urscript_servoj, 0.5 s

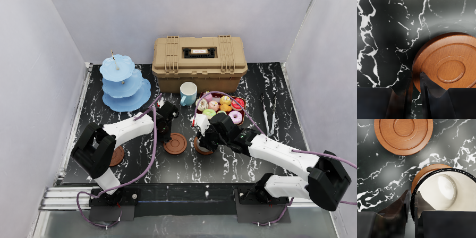R joints 47 69 40 -16 -12 -11, 198 -57 103, 33 65 -69, 89 -46 0, 8. L joints -39 95 59 -39 -8 -33, 243 105 44, 31 -6 -95, -10 -99 3, 10. Camera -184 20 947, 51 2 -86, -1 -100 -3
servoj([0.8255, 1.2056, 0.6903, -0.2713, -0.2163, -0.1884]) # right
rq_move(233) # right
servoj([-0.6878, 1.6522, 1.0304, -0.6826, -0.1434, -0.5729]) # left
rq_move(226) # left

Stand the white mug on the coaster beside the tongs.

rq_move(255) # right
servoj([-0.6913, 1.6723, 0.9869, -0.6254, -0.1821, -0.5839]) # left
rq_move(255) # left
